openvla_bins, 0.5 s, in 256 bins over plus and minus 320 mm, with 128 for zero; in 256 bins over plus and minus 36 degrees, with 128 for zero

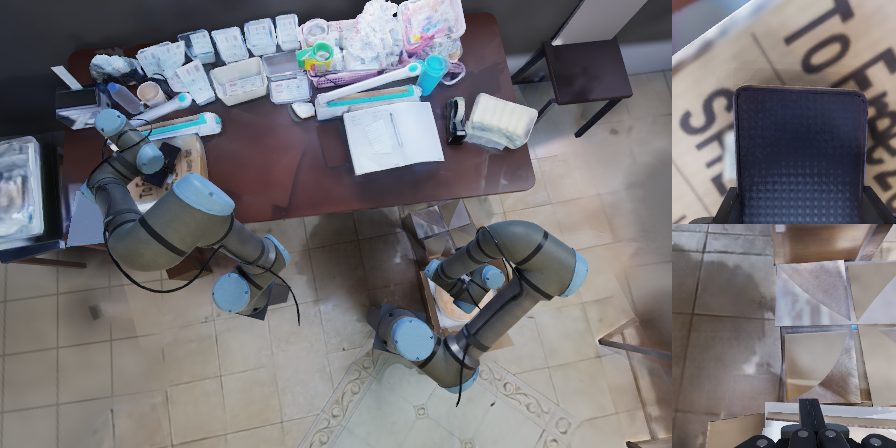R 516 143 1480, -10 -17 98, 96 -27 5, 0. L -629 -204 1218, -6 25 97, -95 -32 3, 76. Camera 1258, 0 -20 -98

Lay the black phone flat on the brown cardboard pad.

128 128 128 128 128 128 0 128 128 130 128 128 128 179
